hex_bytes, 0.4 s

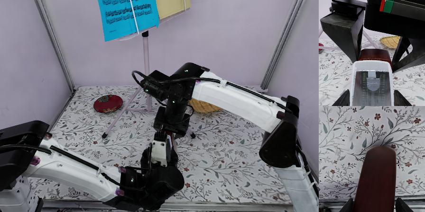R 23 478 418, -15 98 14, 95 18 -23, 50. L 7 496 372, 19 16 97, 98 -1 -19, 55. Camera 653, -1 65 76, 100 1 0

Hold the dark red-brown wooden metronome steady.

81B7F78028208148007D98018008008008008006E6
